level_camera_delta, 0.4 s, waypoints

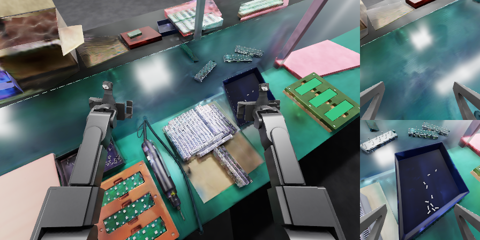R 300 531 379, 11 57 81, 99 -14 -3, 99. L -254 524 381, -10 55 83, 99 16 1, 99. Base. Camera 660, 1 87 50, 100 -1 0

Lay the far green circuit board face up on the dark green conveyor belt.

L497502482485511505479 B500500500
